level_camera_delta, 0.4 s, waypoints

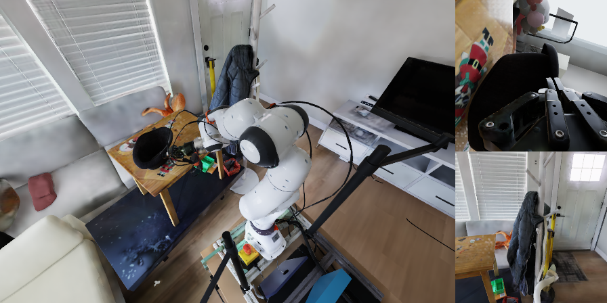R -328 678 599, -96 18 -20, -11 -94 -32, 4. Camera 1330, 0 73 68, 100 0 0

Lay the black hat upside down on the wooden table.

R503511493504498501496
